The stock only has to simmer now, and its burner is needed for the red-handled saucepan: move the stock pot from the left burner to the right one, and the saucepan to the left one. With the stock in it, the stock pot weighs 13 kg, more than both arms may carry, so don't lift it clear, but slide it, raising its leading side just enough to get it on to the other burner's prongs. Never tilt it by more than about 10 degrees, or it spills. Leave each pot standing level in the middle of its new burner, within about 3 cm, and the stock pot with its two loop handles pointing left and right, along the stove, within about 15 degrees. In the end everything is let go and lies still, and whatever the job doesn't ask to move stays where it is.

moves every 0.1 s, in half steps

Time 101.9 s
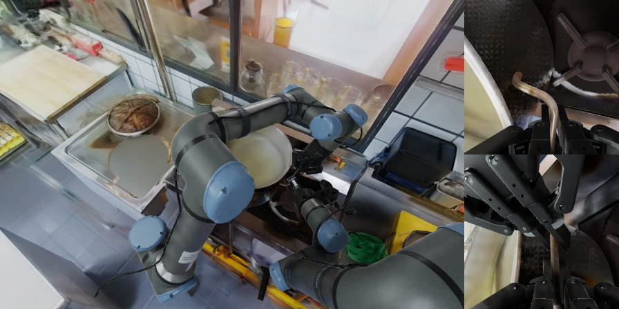C555 R554707371481546587550581468009 L560708374457589489581533452009

R499484506 L501494502
R498484504 L501494502
R498484504 L501494502
R498484504 L501494502
R499484506 L501496502
R499484506 L501496502
R499484506 L501496502
R498484504 L501496502
R498484504 L501496502
R498484504 L501496502
R498484504 L501496502
R498484504 L501496502
R498484504 L501496502
R498484504 L501496502
R498484504 L501496502
R498484504 L503496501
R499486503 L503496501
R499486503 L503496501
R499484503 L504496500
R501484502 L506496499
R504486502 L506494499
R504486502 L508496497
R504484502506500501491 L508494497
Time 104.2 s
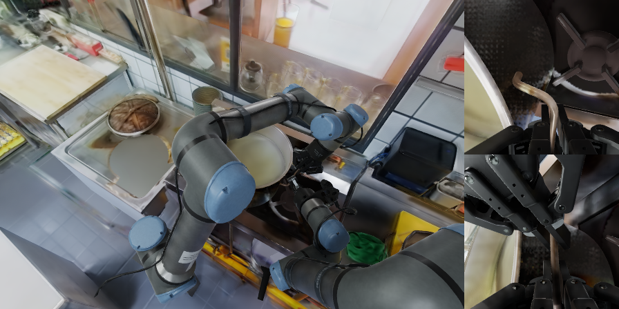C555 R555707371481546587550581468009 L560708374456589489581534452009

R506484501 L510494496
R506484499 L510494496
R506486499 L511496495
R506486499 L510496496
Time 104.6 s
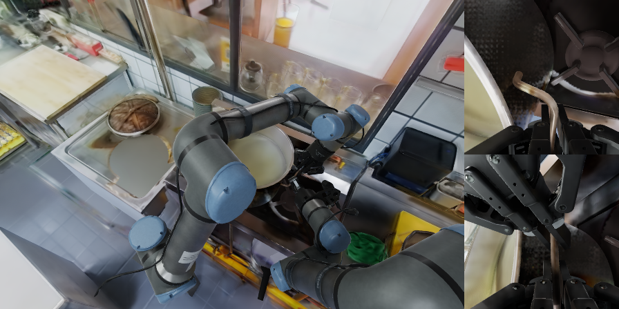C555 R556707370481545587550581469009 L561708374456589489581534452009

R507484500 L510496496
R507484500 L510494496
R507484500 L510494496
R507484500 L510494496
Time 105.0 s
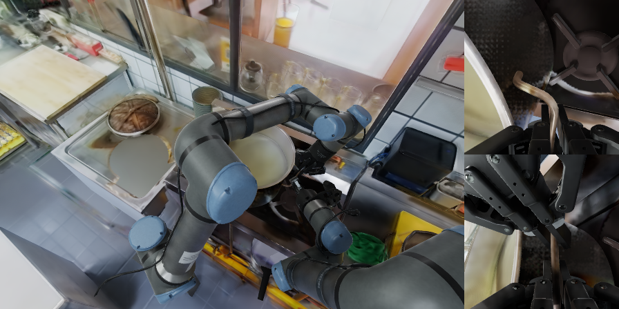C555 R557707370481545587550581469009 L562708373456589489581534452009

R506484499 L510496496
R509484499 L510496496
R509484499 L510496496
R507484500 L508494497
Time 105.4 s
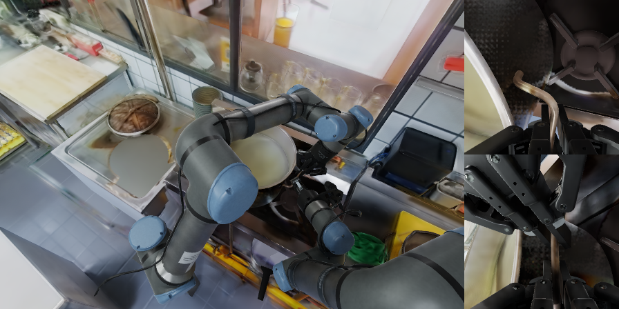C555 R557707369481545587550581469009 L563708373456589489581534452009

R507484500 L508494497
R507484500 L508494497
R509484499 L510494496
R509484499 L510496496
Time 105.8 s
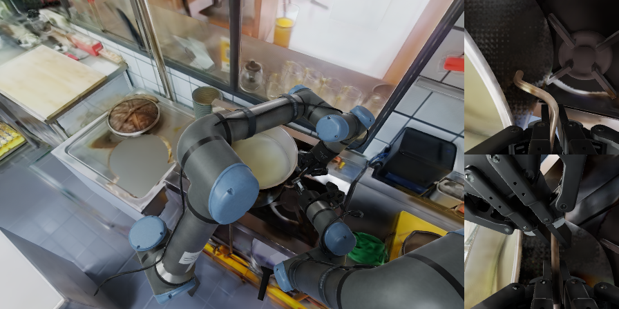C555 R558707369481545587550581469009 L564708372456589489581534452009

R508484497 L507496496
R506484499 L508496497
R507484500 L508496497
R507484500 L506496499
